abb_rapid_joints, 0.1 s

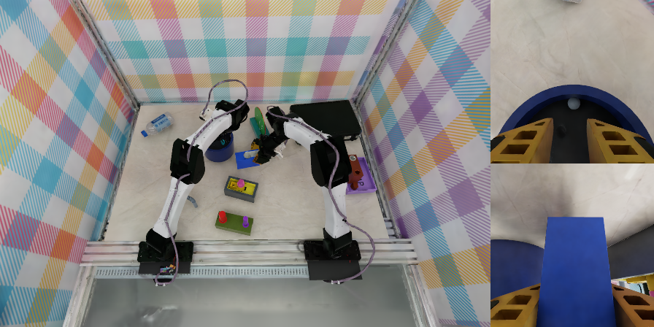R joints 23 124 97 -52 -39 107, 373 -29 86, -12 63 -76, -98 -18 1, 40. L joints -30 143 136 -81 -43 -87, 478 159 115, 35 58 -74, 84 -53 -2, 26. Camera -172 1 967, 50 1 -87, -1 -100 -1
T_ROB_R: MoveAbsJ [23.3,124.3,96.9,-52.4,-39.4,106.6], vmax, fine, tool0;
T_ROB_R: g_MoveTo 40.0;
T_ROB_L: MoveAbsJ [-30.5,142.9,135.5,-81.0,-42.8,-87.1], vmax, fine, tool0;
T_ROB_L: g_MoveTo 25.7;

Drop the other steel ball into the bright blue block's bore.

T_ROB_R: g_MoveTo 0.0;
T_ROB_L: MoveAbsJ [-30.4,142.3,131.4,-77.0,-45.0,-88.0], vmax, fine, tool0;
